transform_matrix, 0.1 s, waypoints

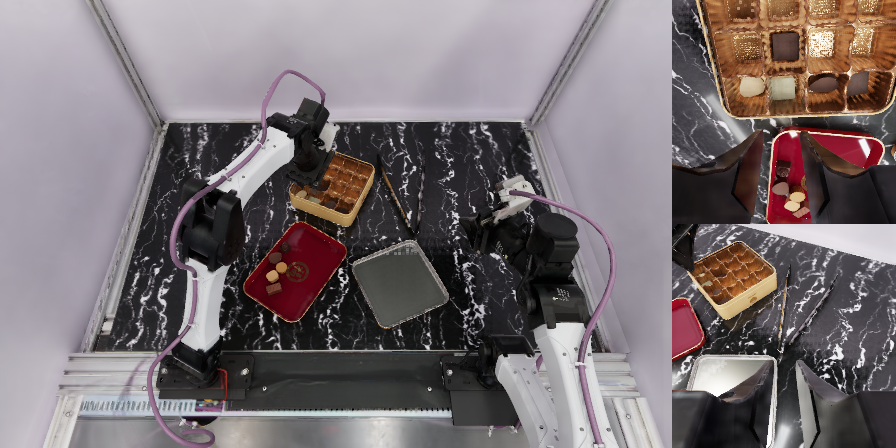R 248 -238 247, 88 41 -25, 43 -90 0, 22. L 425 94 115, 34 -16 -93, -44 -90 -1, 33. Camera -186 22 938, 52 0 -86, 1 -100 0
right matrix: 0.222 0.426 0.877 0.248 0.105 -0.905 0.413 -0.238 0.969 0.000 -0.246 0.247; gripper: 0.022
left matrix: 0.833 -0.439 0.337 0.425 -0.411 -0.898 -0.155 0.094 0.370 -0.009 -0.929 0.115; gripper: 0.033

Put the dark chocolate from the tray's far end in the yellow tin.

right matrix: 0.217 0.431 0.876 0.248 0.112 -0.902 0.416 -0.238 0.970 0.008 -0.244 0.247
left matrix: 0.792 -0.471 0.389 0.385 -0.426 -0.882 -0.201 0.111 0.438 -0.007 -0.899 0.111; gripper: 0.025
